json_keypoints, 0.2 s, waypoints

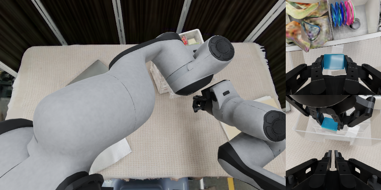R 486 -210 177, 47 24 -85, 47 -88 1, 8. L 562 -162 168, 17 3 -99, 20 -98 0, 40. Camera 260 8 831, 34 1 -94, 3 -100 0
{"right": {"points": [429.0, -239.1, 278.4, 479.2, -197.8, 176.6, 492.0, -222.2, 176.8]}, "left": {"points": [542.1, -166.0, 286.3, 567.8, -191.7, 168.1, 556.0, -133.2, 167.9]}}

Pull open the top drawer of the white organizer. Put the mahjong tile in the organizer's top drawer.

{"right": {"points": [428.9, -239.1, 278.6, 479.1, -197.8, 176.8, 492.0, -222.1, 176.9]}, "left": {"points": [540.2, -166.9, 282.0, 563.0, -175.9, 163.9, 558.0, -151.0, 163.7]}}
